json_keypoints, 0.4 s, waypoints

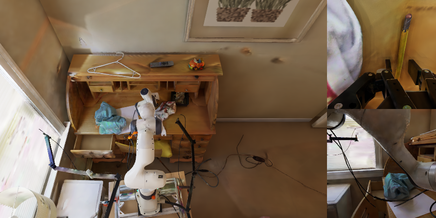R 795 -136 186, 25 -24 -94, 69 73 -1, 28. Camera -377 -51 1838, 56 -8 -83, -14 -99 1
{"arm": {"points": [764.7, -107.1, 298.7, 778.2, -153.5, 186.3, 811.0, -118.8, 186.0]}}

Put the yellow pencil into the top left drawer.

{"arm": {"points": [763.3, -105.2, 295.1, 785.8, -140.8, 182.3, 799.8, -126.0, 182.3]}}
